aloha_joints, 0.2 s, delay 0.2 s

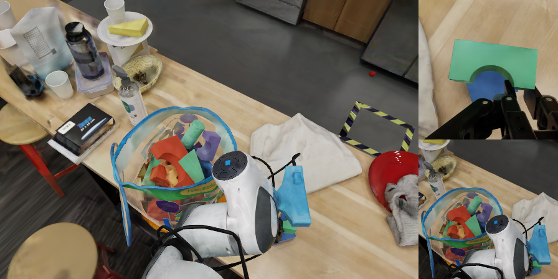R joints -11 -20 9 -152 -32 136 -90, 426 -88 128, 13 -42 -90, -94 -35 3, 18. Camera 147 -10 882, 50 22 -83, 41 -91 0
[-0.190, -0.358, 0.156, -2.654, -0.567, 2.378, -1.570, 0.20]

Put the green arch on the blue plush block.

[-0.242, -0.278, 0.185, -2.735, -0.744, 2.554, -1.468, 0.00]
